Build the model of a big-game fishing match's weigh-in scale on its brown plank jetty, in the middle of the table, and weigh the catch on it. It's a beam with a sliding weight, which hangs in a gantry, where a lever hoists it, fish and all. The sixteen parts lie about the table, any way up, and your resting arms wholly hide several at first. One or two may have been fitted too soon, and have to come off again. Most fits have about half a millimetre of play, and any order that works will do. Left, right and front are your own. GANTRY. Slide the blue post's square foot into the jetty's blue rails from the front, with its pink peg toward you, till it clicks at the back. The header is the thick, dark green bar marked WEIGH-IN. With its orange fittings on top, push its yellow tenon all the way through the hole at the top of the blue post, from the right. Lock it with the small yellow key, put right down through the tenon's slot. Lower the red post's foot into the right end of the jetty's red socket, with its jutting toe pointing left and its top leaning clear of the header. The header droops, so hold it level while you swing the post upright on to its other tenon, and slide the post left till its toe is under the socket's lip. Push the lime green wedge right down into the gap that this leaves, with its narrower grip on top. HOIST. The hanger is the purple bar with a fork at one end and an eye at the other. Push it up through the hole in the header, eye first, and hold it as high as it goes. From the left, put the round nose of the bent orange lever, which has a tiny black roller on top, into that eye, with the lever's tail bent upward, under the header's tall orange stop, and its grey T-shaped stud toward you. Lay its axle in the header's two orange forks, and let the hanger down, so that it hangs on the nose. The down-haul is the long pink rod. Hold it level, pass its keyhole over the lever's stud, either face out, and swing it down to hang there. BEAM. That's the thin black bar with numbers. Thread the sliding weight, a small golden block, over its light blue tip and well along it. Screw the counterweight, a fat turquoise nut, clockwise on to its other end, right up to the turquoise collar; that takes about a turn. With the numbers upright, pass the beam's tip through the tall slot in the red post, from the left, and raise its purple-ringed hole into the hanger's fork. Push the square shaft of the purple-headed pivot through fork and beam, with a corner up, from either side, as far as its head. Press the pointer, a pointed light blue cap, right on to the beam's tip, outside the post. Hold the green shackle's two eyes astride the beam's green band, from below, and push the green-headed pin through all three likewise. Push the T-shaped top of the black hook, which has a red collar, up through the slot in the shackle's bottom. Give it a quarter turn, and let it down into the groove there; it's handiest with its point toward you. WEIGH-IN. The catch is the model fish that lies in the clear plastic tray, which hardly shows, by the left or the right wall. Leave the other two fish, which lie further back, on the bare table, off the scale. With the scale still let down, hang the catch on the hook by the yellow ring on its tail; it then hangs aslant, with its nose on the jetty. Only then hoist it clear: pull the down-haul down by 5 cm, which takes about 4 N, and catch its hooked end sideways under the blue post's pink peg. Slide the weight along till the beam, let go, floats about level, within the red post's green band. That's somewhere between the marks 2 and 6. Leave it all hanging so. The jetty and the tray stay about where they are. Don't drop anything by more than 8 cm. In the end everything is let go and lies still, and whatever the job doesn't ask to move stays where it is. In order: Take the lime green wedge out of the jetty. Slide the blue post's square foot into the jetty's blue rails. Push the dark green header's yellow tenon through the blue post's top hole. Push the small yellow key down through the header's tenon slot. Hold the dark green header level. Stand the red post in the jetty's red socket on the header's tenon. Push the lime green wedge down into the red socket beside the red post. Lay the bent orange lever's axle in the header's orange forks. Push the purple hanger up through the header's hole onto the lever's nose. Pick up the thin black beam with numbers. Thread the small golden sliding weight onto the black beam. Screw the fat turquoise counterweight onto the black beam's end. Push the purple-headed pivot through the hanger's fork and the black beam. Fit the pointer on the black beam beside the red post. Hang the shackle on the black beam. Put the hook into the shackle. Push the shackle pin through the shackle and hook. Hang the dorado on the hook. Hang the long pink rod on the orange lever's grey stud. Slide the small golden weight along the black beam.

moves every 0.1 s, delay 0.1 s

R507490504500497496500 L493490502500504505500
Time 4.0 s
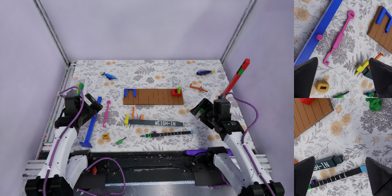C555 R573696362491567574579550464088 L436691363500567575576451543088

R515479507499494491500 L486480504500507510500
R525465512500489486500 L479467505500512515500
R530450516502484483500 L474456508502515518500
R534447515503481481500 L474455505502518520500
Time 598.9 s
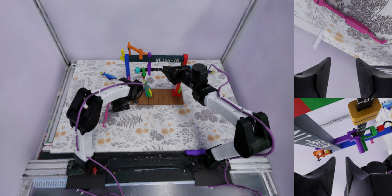C555 R524651403441520578488594467019 L450701374453586521536540416044

L494516488497474482500
L497515491497474482500
L499513493498474481500
L501512496499473481500
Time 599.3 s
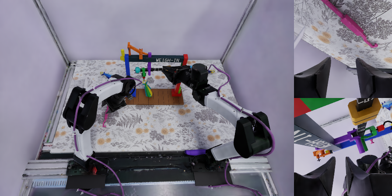C555 R524651403441520578488594467019 L446703373461591511560535428044

L504511498499473481500
L506510501500473481500
L507509502500473481500
L507509503500473482500
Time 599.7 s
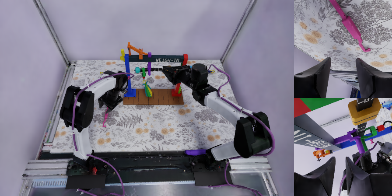C555 R524651403441520578488594467019 L444704373471596506580527447044

L507509504500473482500
L507508505499473481500
L507508506499473481500
L507507507499473481500
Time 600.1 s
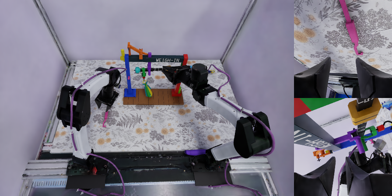C555 R524651403441520578488594467019 L443704375482598503594518471044

L508508508498473481500
L509512505498480484500
L511516504497487487500
L511520501497492490500
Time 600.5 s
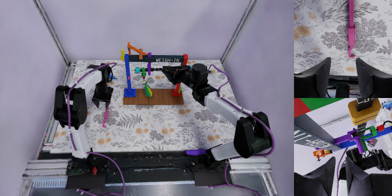C555 R524651403441520578488594467019 L441703377491600504599509492044

L511523500496495491500
L509525499496496492500
L507528496494496493500
L506527495494497494500
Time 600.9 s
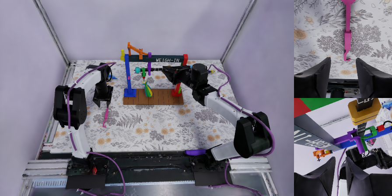C555 R524651403441520578488594467019 L443704379494600506600506495044

L505525495494497494500
L505522494494498494500
L505520494494498494500
L505520493493499494500
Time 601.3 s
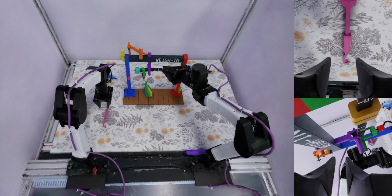C555 R524651403441520578488594467019 L443706379494600506600506496044

L505519493493499495500
L505517493494499495500
L504511495496500497500
L503503498
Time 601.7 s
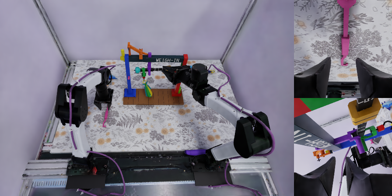C555 R524651403441520578488594467019 L444711377498600500600502497044

L502499501
hold
hold
hold
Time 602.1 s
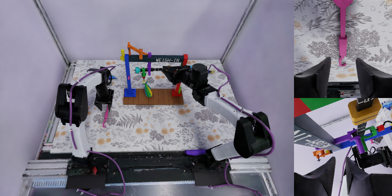C555 R524651403441520578488594467019 L444711377499600500600501497044

hold
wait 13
L500507500
L500514500
L500514500
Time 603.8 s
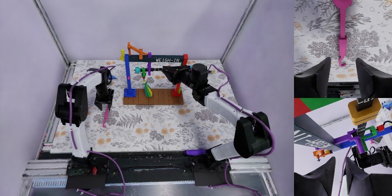C555 R524651403441520578488594467019 L444711378500600501600500497044

L500518498
L499520496
L499520494
L499517495
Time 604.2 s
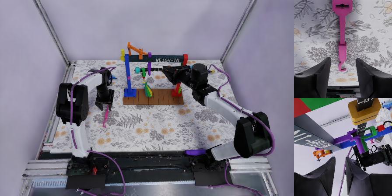C555 R524651403441520578488594467019 L445714379500600502600500497044

L499515495
L499515496500500500500
L499516495
L499517494
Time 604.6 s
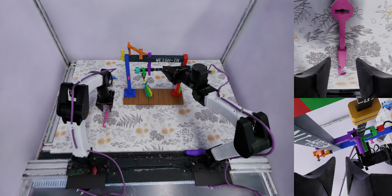C555 R524651403441520578488594467019 L445717379500600502600500497044

L499516495
L499513495
L499510494
L499508494
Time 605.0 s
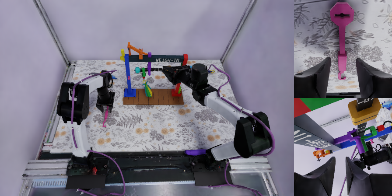C555 R524651403441520578488594467019 L445719379500600503600500497044

L498508493
L498508493
L498507493
L499506494
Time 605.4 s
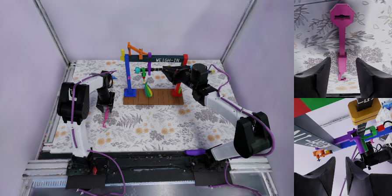C555 R524651403441520578488594467019 L444720378500600502600500497044

L499503497
L499502499
hold
L500501500500501499460
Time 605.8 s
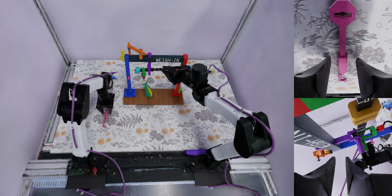C555 R524651403441520578488594467019 L444721378500600502600500497044

L500500500500501500460
L500500499500501500470
L499500499499501500487
L499500499499501500486
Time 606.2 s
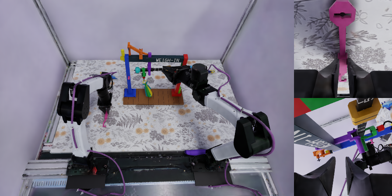C555 R524651403441520578488594467019 L444721378500600502600500497015

L500500499499501500486
hold
hold
hold
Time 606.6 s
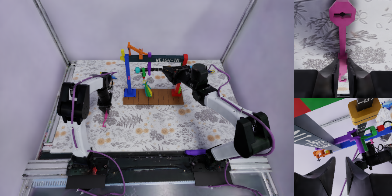C555 R524651403441520578488594467019 L444721378500600502600500496015

hold
R498486491503498502540 L500484500501501500490
R496472482505495503540 L500468501
R495454469508493504530 L500453501506508502490
R494439457511490505500 L501439503512514504490
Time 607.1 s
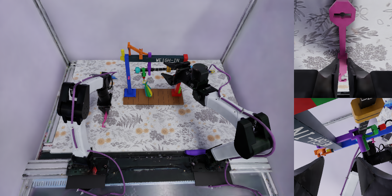C555 R524647401440517578487594470059 L444718377499600499600501495015

R489430452512488506500 L501432501517519506490
R485428453513486506500 L501428499519522507490
R473431477514484506500 L499430497520522508490
R464438499514484506500 L496434495519522509490
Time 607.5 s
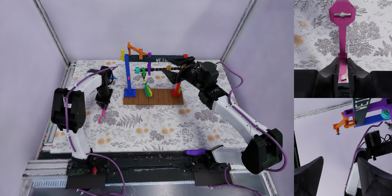C555 R522626388431501572483597482060 L445702376496599514597508476015

R460457519511485505500 L495443495517519509490
R461474528509487504500 L495450495516517509490
R465482529509489503500 L494457496514514509490
R476481517509492503500 L495467498512510507490
